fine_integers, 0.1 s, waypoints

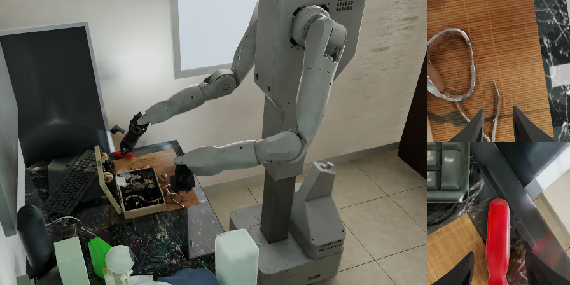R 725 -297 43, 42 -26 -87, -53 -85 0, 49. L 541 102 45, -6 -34 -94, -98 18 0, 28. Base. Camera 901 1523 1304, -28 -78 -56, -94 34 0
72505,-29659,4329,27951,-7923,7367,4903,54106,10172,4516,18308,-21900,3223,2803,0,0,0

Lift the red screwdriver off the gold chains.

72543,-29610,3730,28016,-7934,7444,5014,54138,10158,4182,18526,-21799,3262,2712,0,0,-5
